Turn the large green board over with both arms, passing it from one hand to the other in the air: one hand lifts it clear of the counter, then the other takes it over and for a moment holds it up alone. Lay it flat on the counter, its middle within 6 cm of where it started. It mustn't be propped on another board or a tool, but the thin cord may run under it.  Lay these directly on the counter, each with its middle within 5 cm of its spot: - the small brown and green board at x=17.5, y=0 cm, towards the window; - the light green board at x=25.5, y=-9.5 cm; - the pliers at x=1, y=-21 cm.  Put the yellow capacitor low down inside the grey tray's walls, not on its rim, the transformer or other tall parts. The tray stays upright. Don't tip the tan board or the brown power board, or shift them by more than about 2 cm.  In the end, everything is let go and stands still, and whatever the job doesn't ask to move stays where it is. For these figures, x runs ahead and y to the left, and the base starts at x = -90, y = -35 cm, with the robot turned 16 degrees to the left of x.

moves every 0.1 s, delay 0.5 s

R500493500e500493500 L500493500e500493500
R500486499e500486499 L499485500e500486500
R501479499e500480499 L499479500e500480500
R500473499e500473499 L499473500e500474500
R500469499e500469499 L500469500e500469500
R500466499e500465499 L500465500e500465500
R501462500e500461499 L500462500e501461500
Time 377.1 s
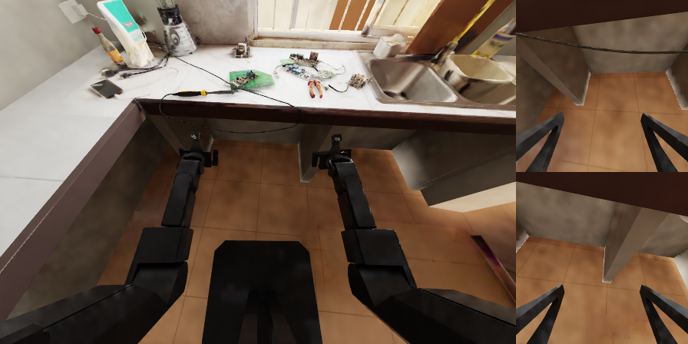C560 R573631350508553584599486499099e578608232 L437629351492552585599514500099e430608233

R500457501e499457499 L500457501e501458500
R501456501e499453499 L499456502e501453500
R502455501e499450499 L499455502e501449500
R502455501e499446499 L498455502e501446500
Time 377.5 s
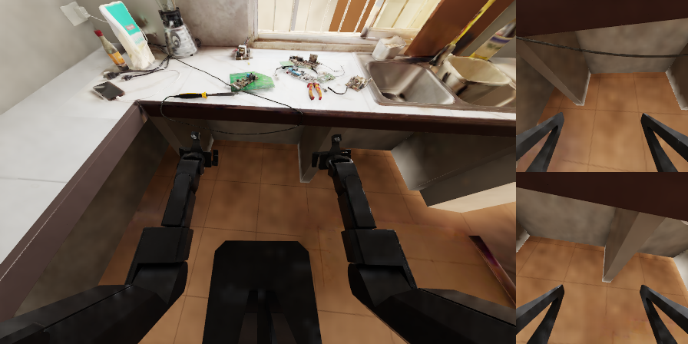C560 R577634349508554584599486500099e583610232 L442632351492553584599514500099e434610233

R502454502e499442499 L498454503e502442500
R502454502e497438499 L498454503e503438500
R502454503e496435499 L499453504e504434500
R502460503e495438498 L499459505e505438500
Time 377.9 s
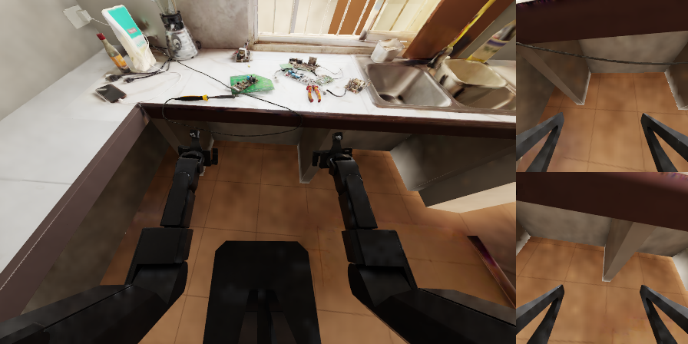C560 R575627347509555583599486498099e580606230 L440625349493554584599513500099e431607232

R502467503e494441498 L499466505e506441499
R502471502e493443497 L499471503e507443498
R502475501e493446497 L499474502e507446498
R503478501e493449497 L498478502e507449498
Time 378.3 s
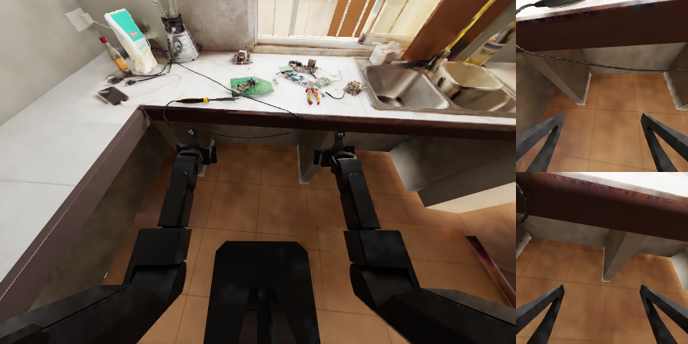C560 R573621344509555583599486499099e580604227 L438619345492554584599514501099e429604228

R503482500e493452497 L498481501e507452498
R501484499e493455497 L499483500e507455498
R501483499e494458497 L499483500e506458498
R501483499e494461497 L499483500e505460498
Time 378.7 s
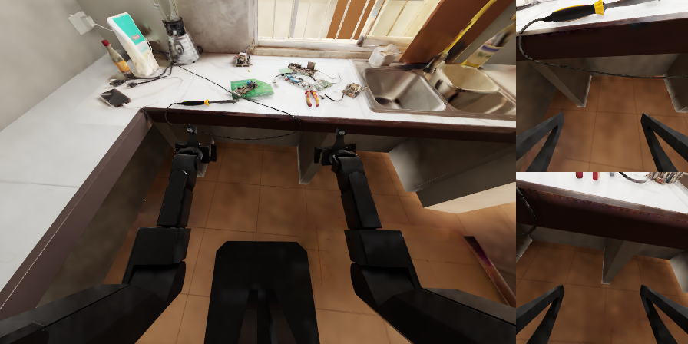C560 R572618347508553585599486499099e580602229 L437616348492552585599514501099e428602231

R500484499e494464497 L499484500e505463498
R499484499e494467498 L500483500e505466498
R498484499e494470498 L500483499e505469498
R498484499e494472498 L501483499e505472498
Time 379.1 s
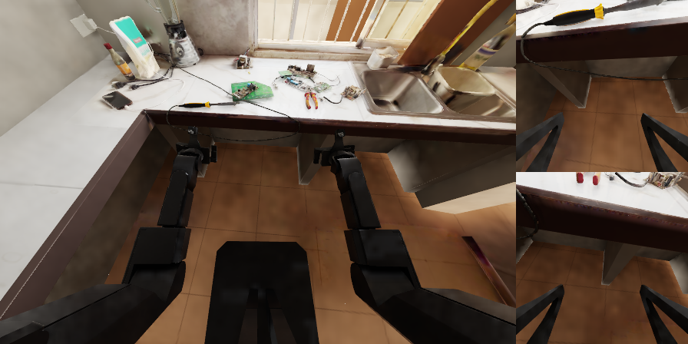C560 R579625348508553585599486499099e586607230 L444623350493552585599514500099e434607233

R499484499e496475499 L502483500e505475499
R500484499e498477499 L502485499e504478499
R500484499e499480499 L500484499e502480499
R500486499e499483499 L500485499e501483499
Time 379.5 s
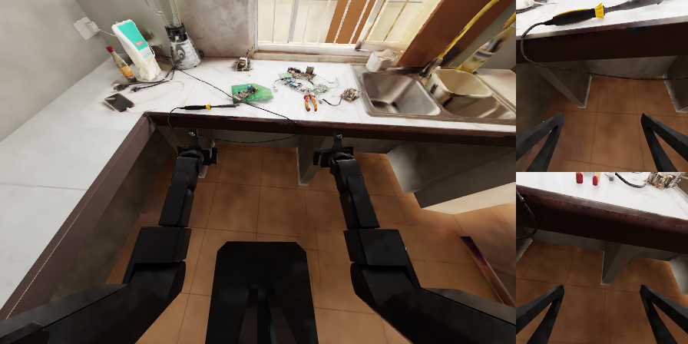C560 R573630347509553585599486498099e578609229 L437628350494552585599514499099e427609232

R500489499e499486499 L501488499e501486499
R500492499e499489499 L501491500e501489499
R500495499 L501494499
R499497499 L501496500
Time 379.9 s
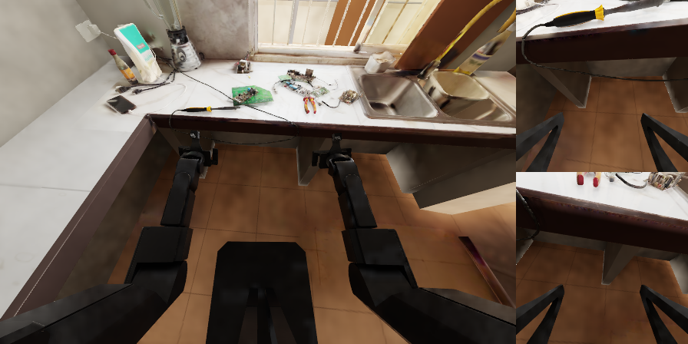C560 R571627350508553584599486499099e577604232 L436625351493552585599514500099e428605234

R499497499 L501498500
R499497499 L501498500
R499497499 L501498500
R499498499 L501498500
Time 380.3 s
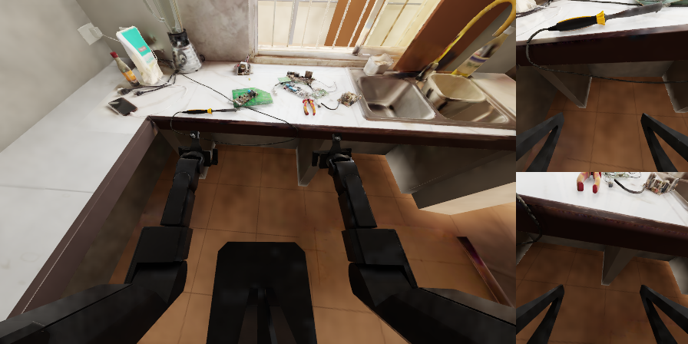C560 R573624347508553584599486499099e579602229 L437622348493553585599514500099e430602231

L501498500
R499498500
R499498500
R499498500
R499498500
R499497501
R499497501
